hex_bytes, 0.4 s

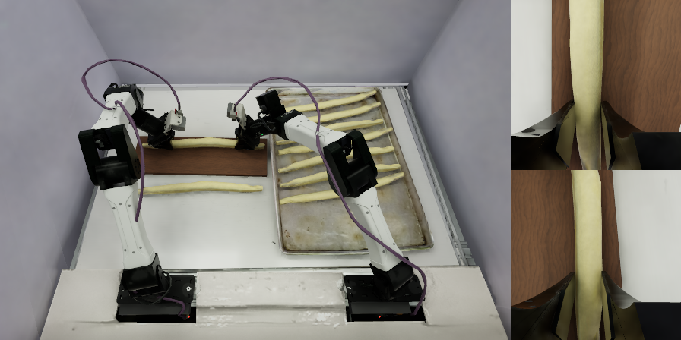R -58 816 578, -85 53 8, 8 -3 100, 27. L -283 820 577, 60 80 8, 8 4 -100, 27. Camera 859, 1 87 50, 100 -1 0

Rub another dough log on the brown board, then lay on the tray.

8987E07AC80880580ADAB8338217A77F78047F9DAB
